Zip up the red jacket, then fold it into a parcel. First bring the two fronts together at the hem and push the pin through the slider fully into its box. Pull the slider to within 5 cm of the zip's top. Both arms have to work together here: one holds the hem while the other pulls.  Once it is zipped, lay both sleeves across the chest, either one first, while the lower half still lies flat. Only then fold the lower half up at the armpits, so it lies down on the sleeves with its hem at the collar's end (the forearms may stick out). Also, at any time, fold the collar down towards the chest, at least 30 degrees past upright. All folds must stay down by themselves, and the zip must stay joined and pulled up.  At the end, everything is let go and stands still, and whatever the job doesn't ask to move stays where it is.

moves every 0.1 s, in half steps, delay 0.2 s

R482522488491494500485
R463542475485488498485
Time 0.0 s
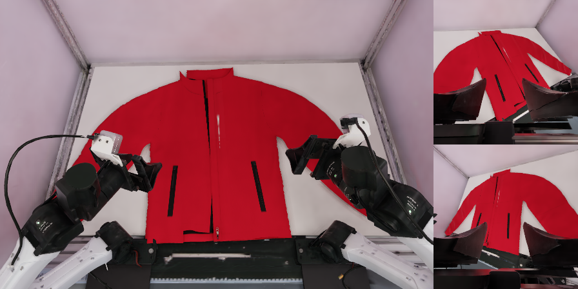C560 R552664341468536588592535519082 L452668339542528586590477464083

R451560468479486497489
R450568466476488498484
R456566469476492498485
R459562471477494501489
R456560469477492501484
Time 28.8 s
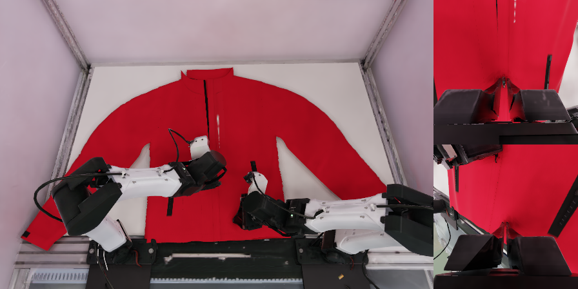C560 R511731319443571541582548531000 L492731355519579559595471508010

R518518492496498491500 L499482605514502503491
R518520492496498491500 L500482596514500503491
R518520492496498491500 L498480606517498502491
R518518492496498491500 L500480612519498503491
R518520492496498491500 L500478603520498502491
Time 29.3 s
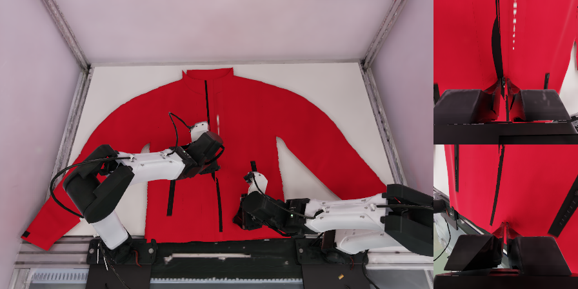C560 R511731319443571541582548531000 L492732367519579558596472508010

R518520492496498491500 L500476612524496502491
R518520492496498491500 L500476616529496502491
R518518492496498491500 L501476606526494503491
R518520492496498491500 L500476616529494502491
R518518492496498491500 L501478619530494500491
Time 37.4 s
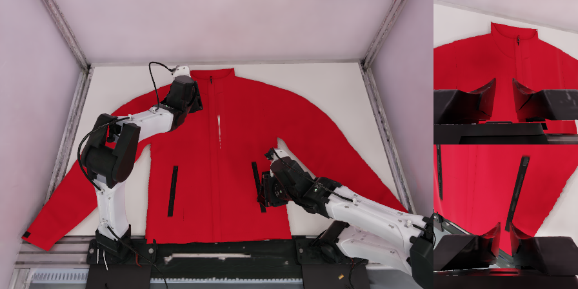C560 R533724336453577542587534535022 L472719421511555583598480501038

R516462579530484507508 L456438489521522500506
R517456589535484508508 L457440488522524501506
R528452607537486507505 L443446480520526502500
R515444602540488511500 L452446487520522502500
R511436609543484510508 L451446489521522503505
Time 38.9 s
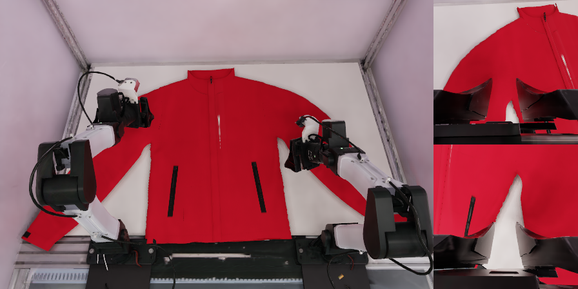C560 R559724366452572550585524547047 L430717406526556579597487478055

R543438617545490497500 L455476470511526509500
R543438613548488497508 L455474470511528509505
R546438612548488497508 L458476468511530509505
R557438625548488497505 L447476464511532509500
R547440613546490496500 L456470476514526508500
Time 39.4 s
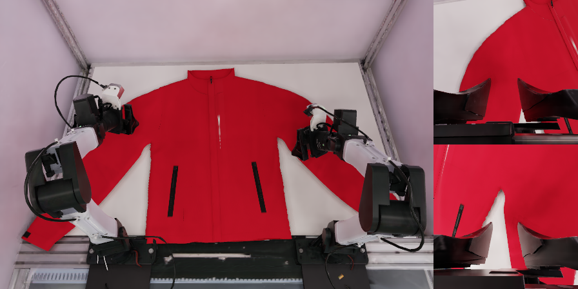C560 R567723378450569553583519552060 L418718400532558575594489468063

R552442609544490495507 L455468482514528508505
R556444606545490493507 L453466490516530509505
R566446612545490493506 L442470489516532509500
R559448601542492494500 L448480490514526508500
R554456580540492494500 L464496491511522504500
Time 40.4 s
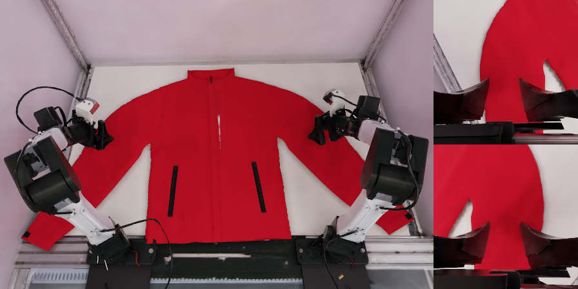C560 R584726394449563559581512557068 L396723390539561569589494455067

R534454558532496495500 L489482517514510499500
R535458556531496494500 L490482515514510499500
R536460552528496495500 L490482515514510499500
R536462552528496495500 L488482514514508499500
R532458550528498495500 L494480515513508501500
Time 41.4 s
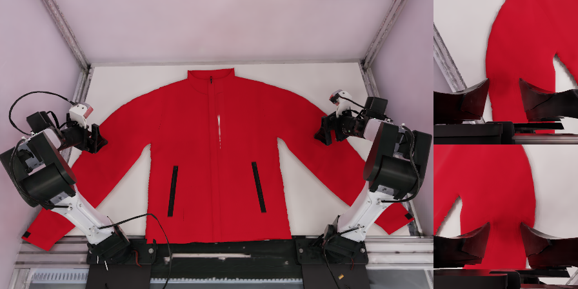C560 R589728396449561560581510558068 L391725390540560569589495454067

R520460543525498496500 L501478514512506500500
R515468535521498495500 L502484508507504499500
R509480521514498496500 L503492504
R503490511508500498500 L501494503
R502496505 L499496502
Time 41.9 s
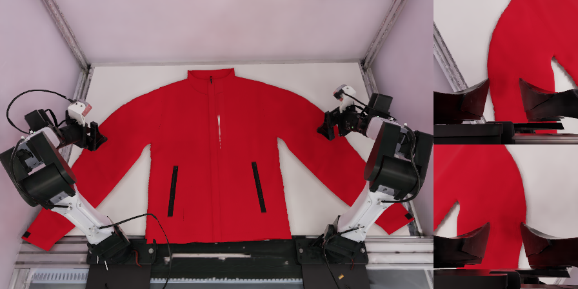C560 R591723401449556565580504560068 L392723392543556571587496451067

L497496501
hold
R498504495
R498504495
R498504495
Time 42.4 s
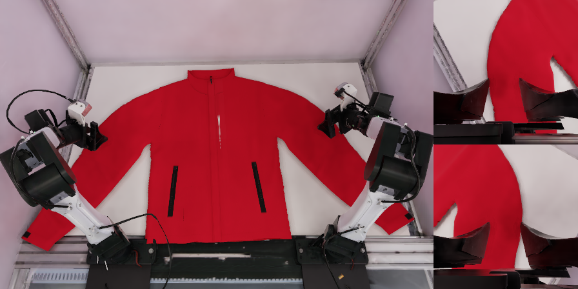C560 R592722403449554567580501560068 L392723392543556571587495451067

R498504495
R498504495
R498504495
R498504495
R501520498
R504534502497498501500
R505546503
R504544502
R504536500
R504526502
R503526499
R501532498
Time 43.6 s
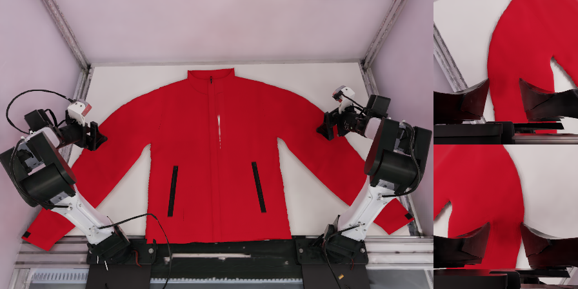C560 R592728403449555566580503560068 L392722392543556571587496451067

R500528496
R501526498
R501526498
R501526498
R500524496
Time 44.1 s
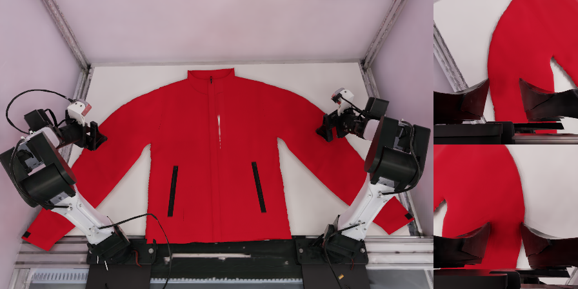C560 R592731404449555566580502560068 L392722392543556571587496451067

R500518496
R500514496
R500512496
R500514496
R498512495
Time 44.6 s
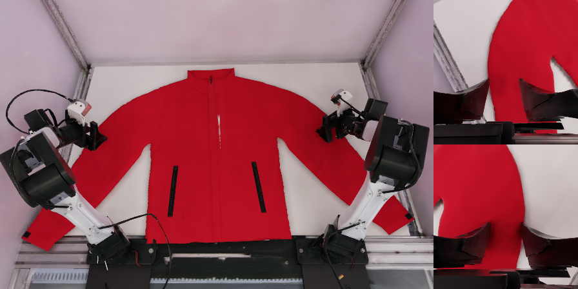C560 R592732404449555566580502560068 L392722392543556571587496451067

R500510496498498499460
R498510495496500498460
R501510494496500498460
R503510495496502498460
R503512495496502498460
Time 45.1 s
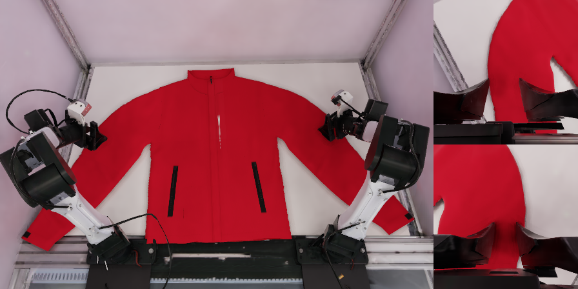C560 R592732404447553566579502561045 L392722392543556571587496451067

R503510495496502498460
R503510495
R503510495
R503510495
R503510495
R500510496
R500510496
R500508496
R500508496
R500510496
R500510496
R500508496
R500508496
R500510496
R500504496
R500498496
R500494496497500496490
R500488496498500492490
R498482495498500487490
R498474495498502483490
R501464494499502477490
R498454495502502471490
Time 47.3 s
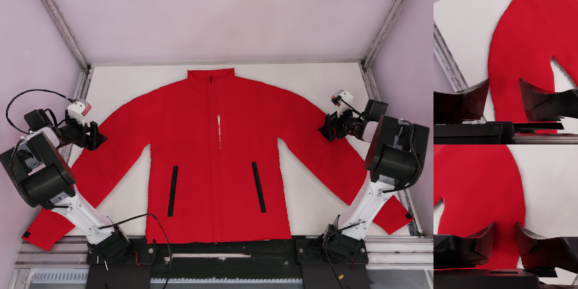C560 R592732403448554566579502561045 L392722392543556571587496451068

R496442498506500469490
R491436500508498468490
R488432500509498466490
R486430501509496466490
R484430500509496466490
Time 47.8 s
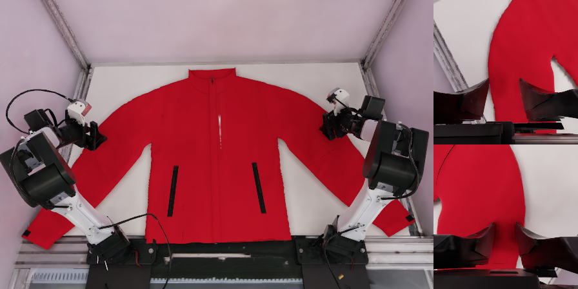C560 R592728402457561567580492559045 L392722392543556571587496451068

R481430501509496466490
R479430500509496466490
R477428501510496465490
R475428500510494465490
R472428501510494465490
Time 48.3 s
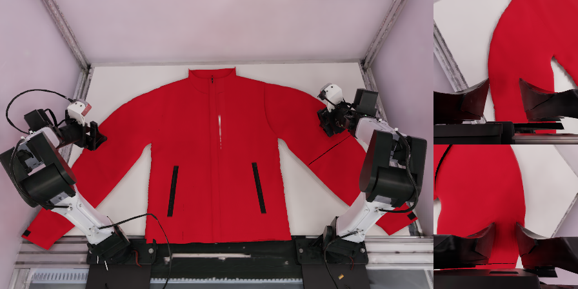C560 R590720402470567568577475558045 L392722392543556571587496451068

R470430500509494466490
R468430500509492466490
R464432499509492466490
R462430499509490466490
R460430498509490466490
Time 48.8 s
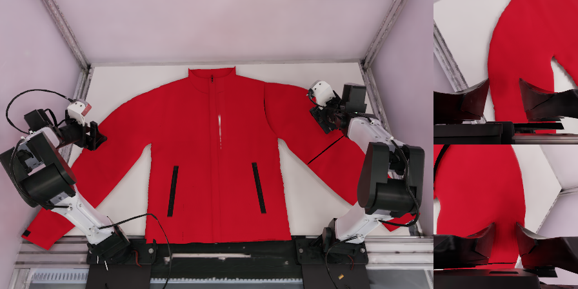C560 R587713401484569570571459557044 L392722392543556571587496451068

R457430499508490468490
R456430496507490470490
R455430495508492473490
R460414506516496475488
R465398513522500476500
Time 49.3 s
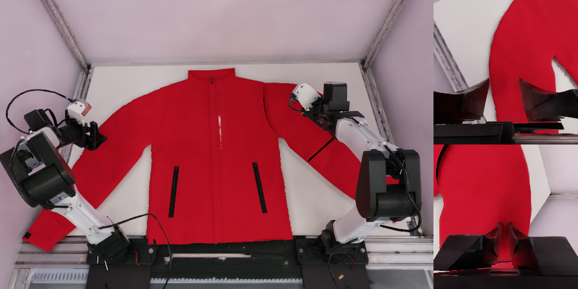C560 R580711399494574567557448563000 L392722392543556571587496451068

R463388518527502476500
R500500500500500500500
R500500500500500500500
R505504498
R492484507504500505500
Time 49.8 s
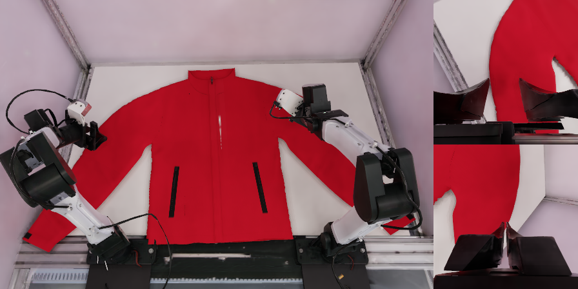C560 R577712396503577564548443566000 L392722392543556571587496451068

R483466514511498506500
R482464515512498507500
R482464515512498507500
R492466518513502523514
R503468524514502537510
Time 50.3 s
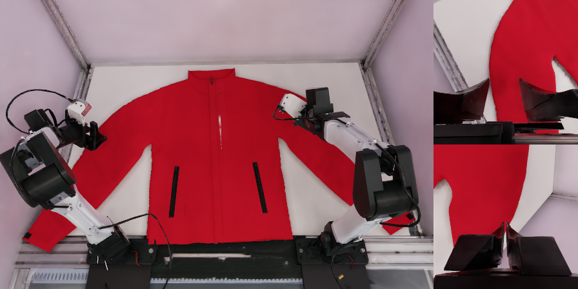C560 R578714395504579562547444568000 L392722392543556571587496451068

R512470527513504551519
R522468530514508558509
R517466535516506562518
R506466540517504564511
R504464543517502564518
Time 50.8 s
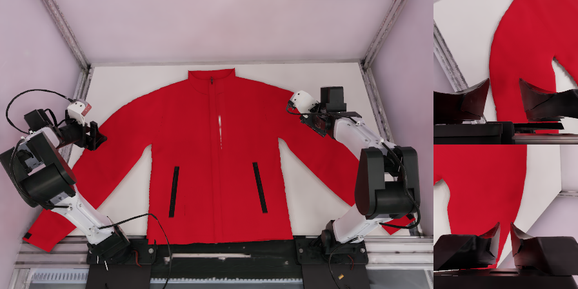C560 R584716396491579561561456566023 L392722392543556571587496451068

R504468543517502564511
R506466547517502564518
R506462547519502565511
R508458548519500565518
R508456548520500563511
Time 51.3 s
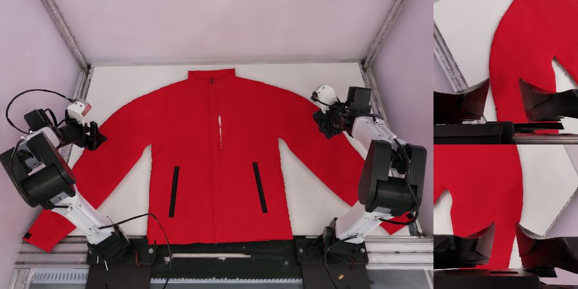C560 R589719398471571564577478560051 L392722392543556571587496451068

R502454542520498547508
R496460537517496535507
R491464534518496526506
R494470531515496522500
R501476530514498519500
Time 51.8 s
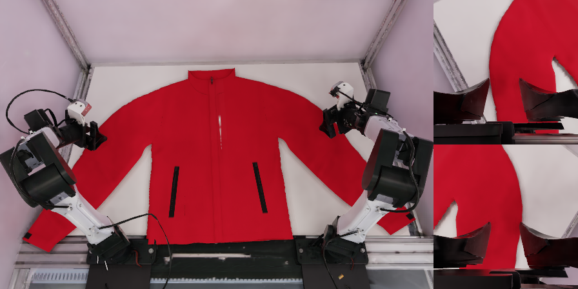C560 R591719400457562566582495557066 L392722392543556571587496451068

R504480525514498517500
R504480525514498517500
R504480523514498517500
R503478520511498513500
R499476518510498510500
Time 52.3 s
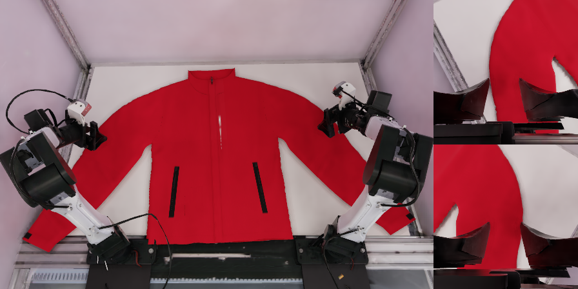C560 R592721402453557568582500557068 L392722392543556571587496451068

R498474515510498510500
R498474515510498510500
R497474514509498509500
R498476512509498509500
R500478512508498507500
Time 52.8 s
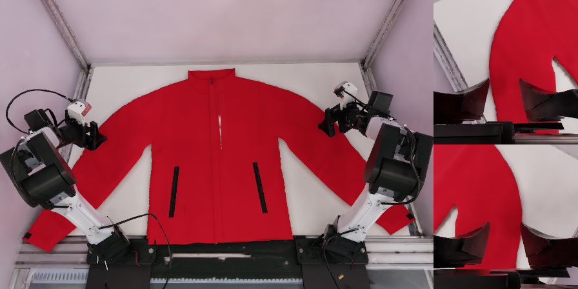C560 R592721403452555568582501557068 L392722392543556571587496451068

R501482510507500504500
R501486510
R501490507
R502492505
R503494504
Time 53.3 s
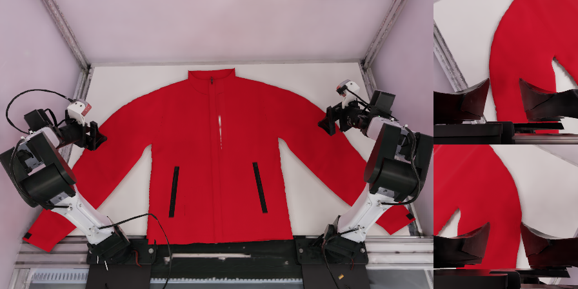C560 R591719404450551570582502558068 L392722392543556571587496451068

R501494503
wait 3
R504518497497498496500
R506538494496496495500
R509554491494494494500
R510564490492492493500
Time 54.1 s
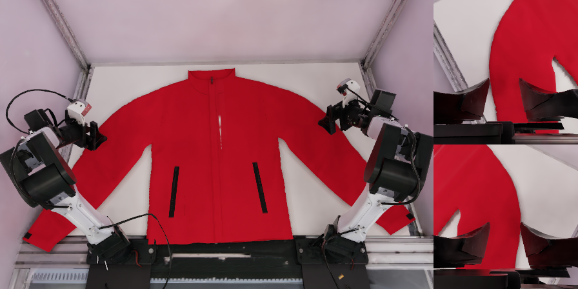C560 R592719404450551570582502558068 L392722392543556571587496451068

R511556488492494493500
R508536490497494494500
R506520494498496495500
R506522494
R504530493
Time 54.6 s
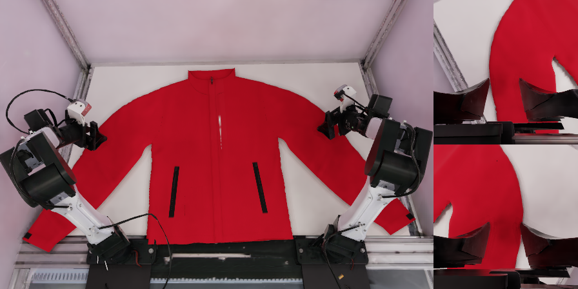C560 R592726404449554567580502560068 L392722392543556571587496451068

R504536493
R504538493
R503532490
R501534489
R501536487
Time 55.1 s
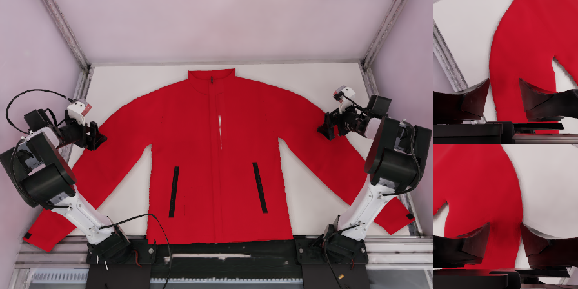C560 R593728404449554567580501560068 L392722392543556571587496451068

R502540485
R501538482
R499534481
R498532478
R498530478495500502500
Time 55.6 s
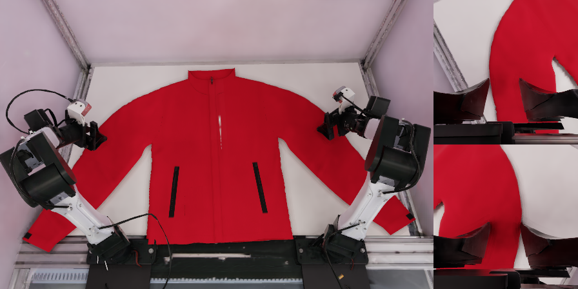C560 R593730405449554567580500560068 L392722392543556571587496451068

R498532478493500501500
R496532477493500501500
R495530479493500501460
R499518486496498500460
R503510495498500499460
